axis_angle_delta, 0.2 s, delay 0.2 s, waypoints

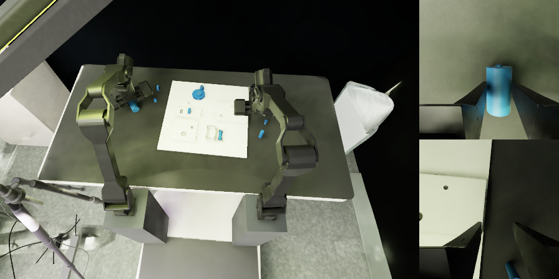R 379 -223 76, 40 1 -92, 2 -100 0, 37. L 437 299 28, 19 12 -97, 53 -85 0, 25. Camera -190 -45 887, 47 0 -88, 3 -100 1

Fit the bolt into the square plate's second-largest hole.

right position: -2.9 -5.3 -1.6; rotation: -0.03 0.32 -0.95 5.3; gripper: 3.8
left position: 0.0 0.0 0.0; rotation: -0.65 0.24 0.72 0.4; gripper: 0.0
